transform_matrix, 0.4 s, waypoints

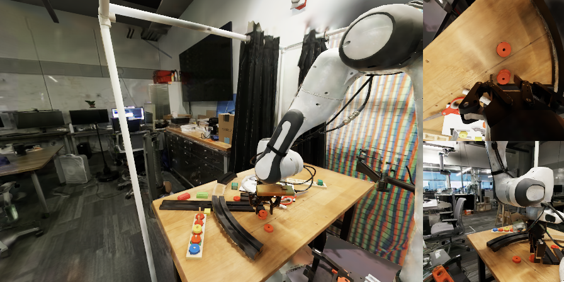R 440 -115 26, 0 0 -100, 71 70 0, 59. Camera 128 480 524, 72 -65 -24, -68 -73 -3
matrix: -0.704 0.710 -0.005 0.440 0.710 0.704 0.002 -0.115 0.005 -0.002 -1.000 0.026; gripper: 0.059

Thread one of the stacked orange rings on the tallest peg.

matrix: -0.703 0.711 -0.003 0.442 0.711 0.703 0.000 -0.116 0.002 -0.002 -1.000 0.025; gripper: 0.054
